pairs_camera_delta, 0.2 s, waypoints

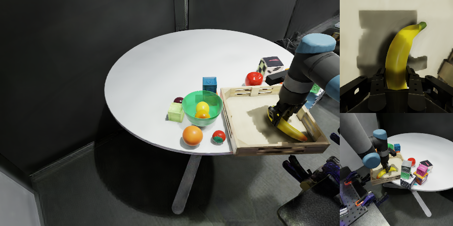R 394 25 703, 8 70 71, 94 -29 18, 31. Camera 587, -8 -70 -71

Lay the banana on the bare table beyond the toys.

position x=-4 y=-21 z=-16 rotation rx=+0.0 ry=+0.3 rz=+0.3 grip=-31
